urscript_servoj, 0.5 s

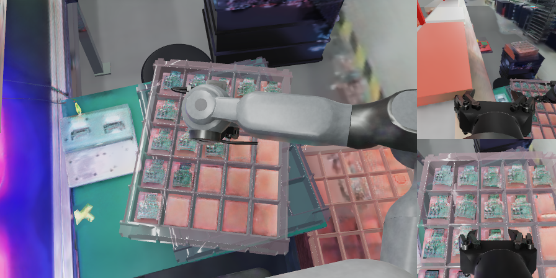R joints 27 59 -72 92 156 -3 75, 551 -109 64, 31 -11 -95, -31 -95 1, 74. L joints 33 74 -6 -115 -135 27 33, 410 329 537, 77 -24 -59, -27 -96 4, 89. Camera 97 6 987, 43 -9 -90, -21 -98 0
servoj([0.4631, 1.0223, -1.2604, 1.6127, 2.7240, -0.0581, 1.3177]) # right
rq_move(45) # right
servoj([0.5736, 1.2901, -0.1095, -2.0077, -2.3611, 0.4796, 0.5844]) # left
rq_move(0) # left

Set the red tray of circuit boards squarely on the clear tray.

servoj([0.4829, 1.0202, -1.2483, 1.6172, 2.7332, -0.0623, 1.3305]) # right
rq_move(163) # right
